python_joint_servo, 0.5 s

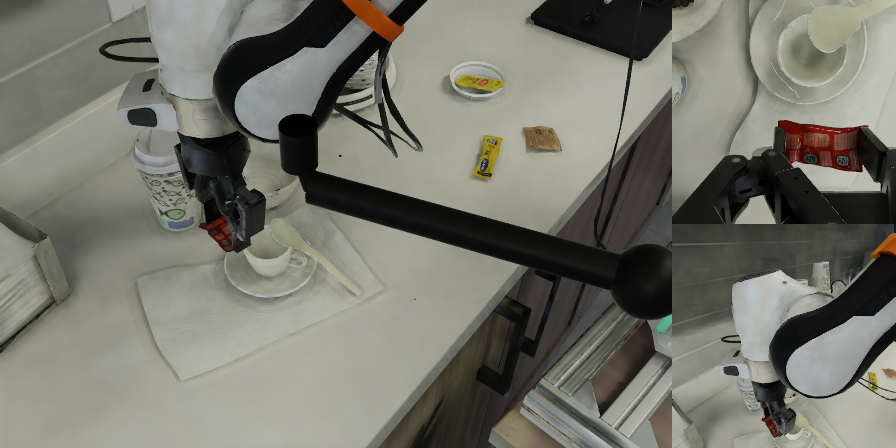R joints 50 19 -8 -119 4 138 -46, 432 393 118, 0 -1 -100, -100 6 0, 57. Camera -101 744 764, 50 -50 -71, -70 -71 0
arm.servo_j([0.866, 0.324, -0.134, -2.082, 0.067, 2.400, -0.807])
arm.gripper.move(0.057)

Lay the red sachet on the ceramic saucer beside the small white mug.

arm.servo_j([0.856, 0.414, -0.122, -2.100, 0.089, 2.509, -0.824])
arm.gripper.move(0.017)
